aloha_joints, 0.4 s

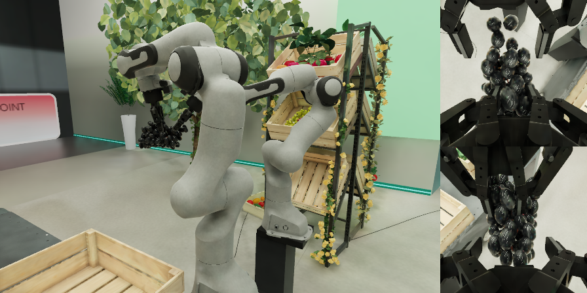R joints 46 -49 -13 -152 -15 144 -37, 378 -15 471, 53 37 -76, 57 -82 0, 85. L joints -18 -10 -4 -105 -11 88 79, 419 30 474, -17 -12 -98, -57 82 0, 33. Camera -402 831 625, 54 -82 -20, -84 -55 0
[-0.310, -0.179, -0.071, -1.827, -0.188, 1.529, 1.370, 0.39, 0.801, -0.853, -0.226, -2.658, -0.262, 2.510, -0.650, 1.00]

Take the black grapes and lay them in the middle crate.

[-0.310, -0.179, -0.071, -1.827, -0.188, 1.529, 1.370, 0.00, 0.799, -0.785, -0.242, -2.674, -0.270, 2.601, -0.646, 1.00]
